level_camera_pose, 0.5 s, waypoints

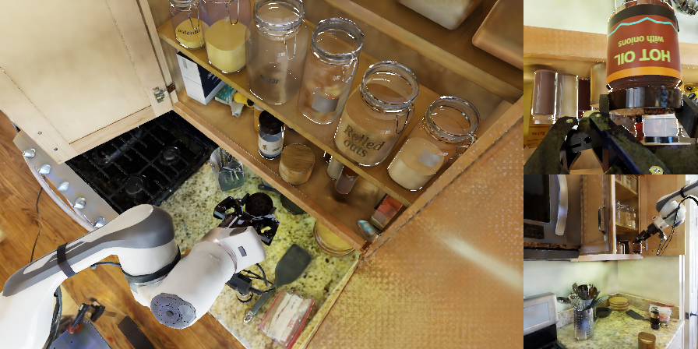R 1 758 310, 39 56 73, -88 -2 48, 66. Camera 1361, 1 89 46, 100 -1 0
R500690328539556573412498548066

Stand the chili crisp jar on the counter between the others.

R471739314520559578403500525026
